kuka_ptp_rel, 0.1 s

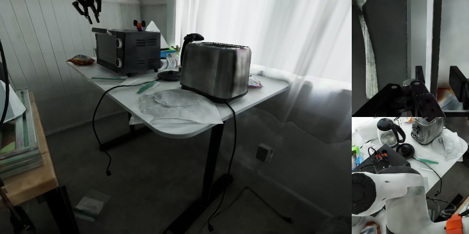R joints 29 -1 16 -125 -14 132 -38, 422 383 245, 21 -1 -98, -98 -5 -21, 34. Camera 119 -658 250, 56 67 -48, 78 -63 3

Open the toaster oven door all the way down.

PTP_REL {A1 0.02, A2 0.20, A3 0.03, A4 -0.08, A5 -0.23, A6 0.21, A7 0.27}
GRIP(33.8)
